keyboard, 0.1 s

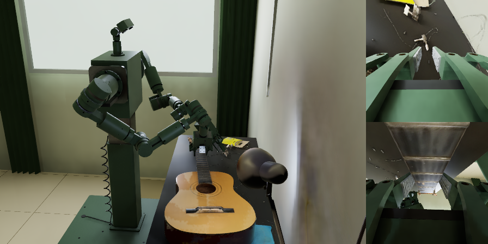R 91 806 1723, -2 77 64, -100 0 -4, 51. L 215 836 1848, 53 82 21, 70 -29 -65, 26. Camera 891, 0 34 94, 100 0 0

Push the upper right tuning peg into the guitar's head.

R> x7 L> r1 z2
